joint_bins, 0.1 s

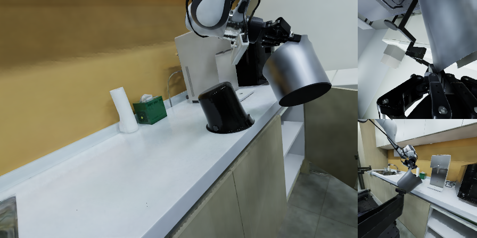R joints 20 12 -30 -114 -35 75 113, 355 -222 622, -76 -49 -42, 65 -63 -42, 6. Camera 190 458 656, 72 -61 -31, -69 -68 -25

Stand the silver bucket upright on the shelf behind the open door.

124 128 126 128 125 135 123 0
